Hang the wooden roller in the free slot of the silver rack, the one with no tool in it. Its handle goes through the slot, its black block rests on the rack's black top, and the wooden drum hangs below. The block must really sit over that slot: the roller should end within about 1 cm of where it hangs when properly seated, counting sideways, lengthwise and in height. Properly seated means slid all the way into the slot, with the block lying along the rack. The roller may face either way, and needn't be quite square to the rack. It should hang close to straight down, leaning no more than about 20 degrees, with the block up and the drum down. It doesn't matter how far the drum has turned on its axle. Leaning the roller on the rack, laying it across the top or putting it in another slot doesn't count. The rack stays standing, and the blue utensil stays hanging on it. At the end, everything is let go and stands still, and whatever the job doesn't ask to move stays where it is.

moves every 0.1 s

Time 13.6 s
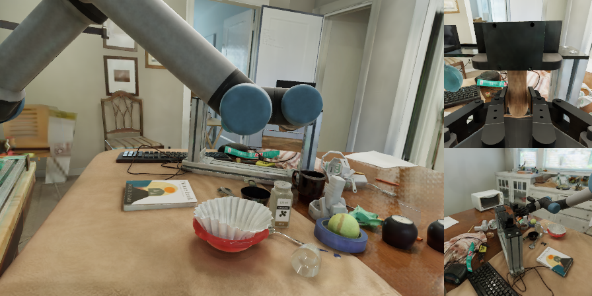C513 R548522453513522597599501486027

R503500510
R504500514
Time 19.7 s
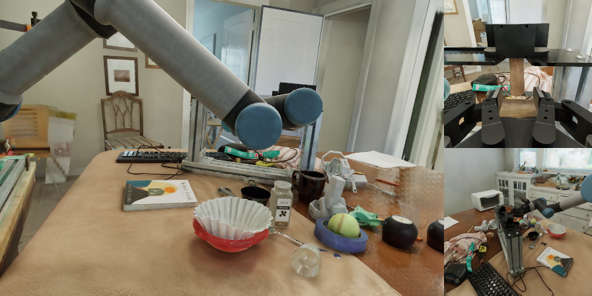C513 R552523463513522597599502486043

R499488490
R499486492
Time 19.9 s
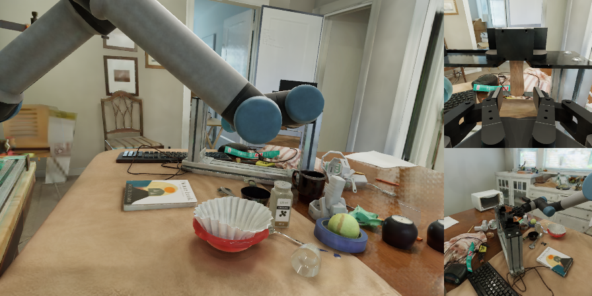C513 R552521461513522597599502486043

R499485495
R499485496
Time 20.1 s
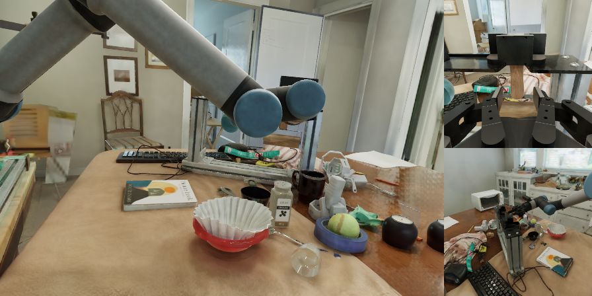C513 R552518461513522597599502486043

R499489498
R499494498
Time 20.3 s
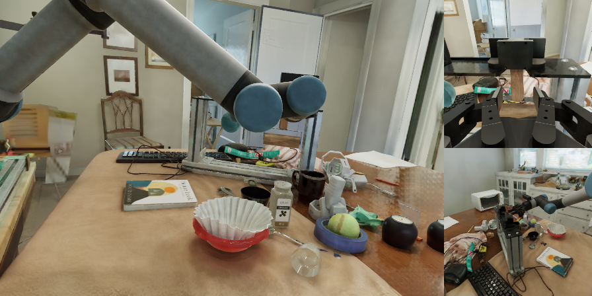C513 R551517460513522597599502486043

R500497499
R500498499
R500497499
